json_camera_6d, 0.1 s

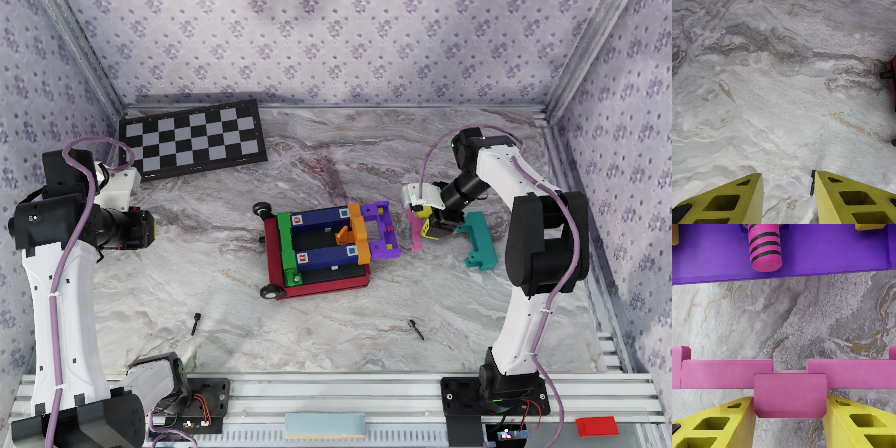R 188 0 1013, -48 51 71, -11 -84 53, 33. L -342 11 802, 0 5 100, 100 -3 1, 24. Camera 953, 0 -50 -86
{"right": {"position": [0.188, 0.000, 1.013], "rotation": [-0.869, -0.178, -0.462, -0.110, -0.840, 0.530], "gripper": 0.033}, "left": {"position": [-0.342, 0.011, 0.802], "rotation": [-0.028, -0.998, 0.049, 1.000, -0.027, 0.006], "gripper": 0.024}}

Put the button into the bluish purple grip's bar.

{"right": {"position": [0.169, -0.001, 0.991], "rotation": [-0.841, -0.145, -0.521, -0.164, -0.850, 0.500], "gripper": 0.021}, "left": {"position": [-0.342, 0.011, 0.802], "rotation": [-0.027, -0.998, 0.049, 1.000, -0.027, 0.005], "gripper": 0.024}}
